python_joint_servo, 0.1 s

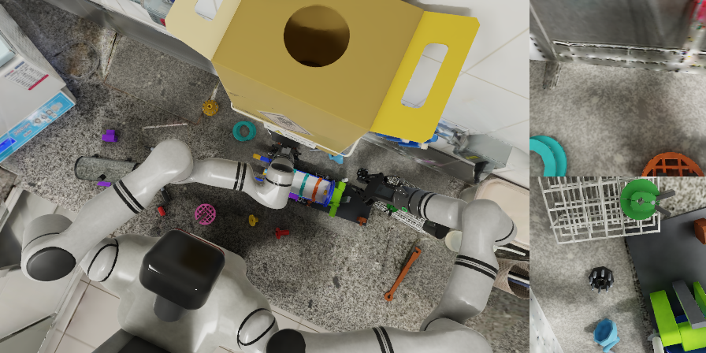R joints 46 51 -129 -54 -51 -83 273, 379 -289 132, 9 49 -87, -99 17 0, 19. L joints -100 -118 138 48 124 78 -266, 415 -69 21, 43 5 -90, 11 -99 0, 20. Camera 216 -84 933, 10 4 -99, 41 -91 0
right.servo_j([0.806, 0.890, -2.259, -0.935, -0.883, -1.451, 4.764])
right.gripper.move(0.019)
left.servo_j([-1.750, -2.055, 2.403, 0.833, 2.156, 1.364, -4.648])
left.gripper.move(0.020)

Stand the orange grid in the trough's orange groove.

right.gripper.move(0.020)
left.gripper.move(0.000)
